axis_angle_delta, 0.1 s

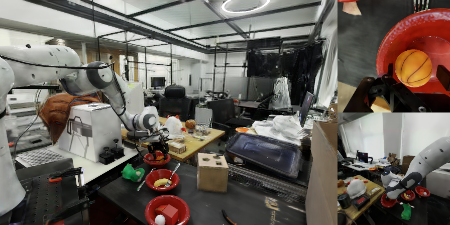R 683 255 49, 11 -18 -98, -49 85 -21, 72. Camera 164 -563 564, 57 80 -21, 82 -58 1

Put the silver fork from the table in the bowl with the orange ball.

position: -2.3 0.0 5.0; rotation: 0.47 0.74 -0.48 0.9
